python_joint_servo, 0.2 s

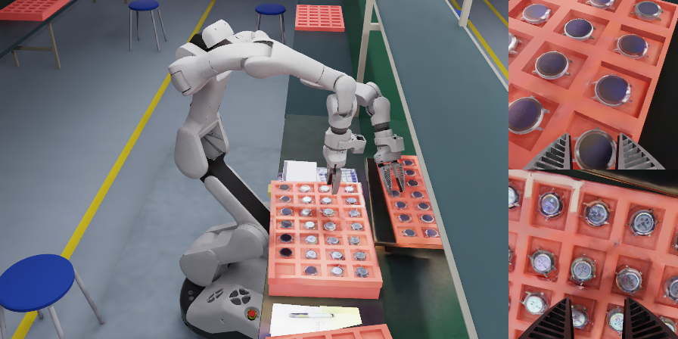R joints 53 -1 -146 -68 136 -64 13, 377 -67 225, -3 4 -100, 64 -77 -5, 48. L joints 26 43 43 -79 -32 54 -32, 548 200 100, 45 -37 -81, -63 -77 0, 43. Base. Head 0 55. Camera 868 -1489 1309, -41 72 -56, 87 49 0
right.servo_j([0.921, -0.020, -2.546, -1.184, 2.373, -1.112, 0.235])
right.gripper.move(0.048)
left.servo_j([0.445, 0.748, 0.755, -1.380, -0.554, 0.948, -0.551])
left.gripper.move(0.043)
base.move(0.000, 0.000, 0.000)
head.move(0.000, 0.965)

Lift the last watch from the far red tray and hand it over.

right.gripper.move(0.049)
left.servo_j([0.429, 0.740, 0.769, -1.341, -0.542, 0.927, -0.566])
head.move(0.000, 0.962)
